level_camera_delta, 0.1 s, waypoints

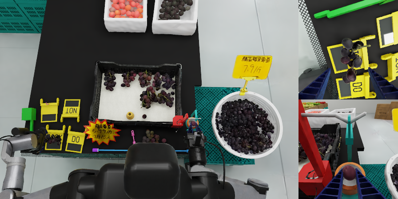R 268 1230 236, 1 26 97, 100 0 -1, 25. L -579 1289 151, -10 98 17, 19 -15 97, 78. Camera 1394, 1 96 29, 100 -2 0

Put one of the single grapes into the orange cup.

R501500501501500500507 L500500500500500500501
